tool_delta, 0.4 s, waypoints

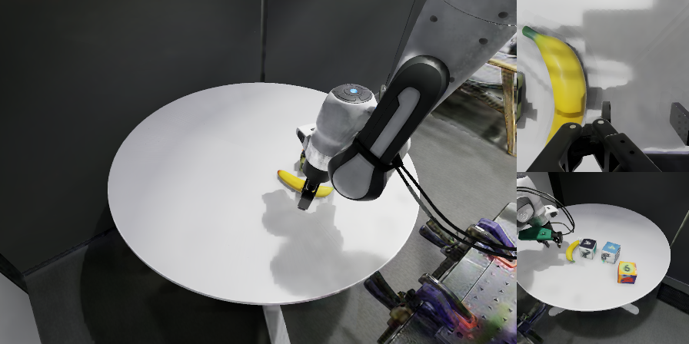R 138 609 520, -10 99 11, -38 7 -92, 56. Camera 671, 1 70 71, 100 -2 0

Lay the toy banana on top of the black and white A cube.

R513442489513476499501
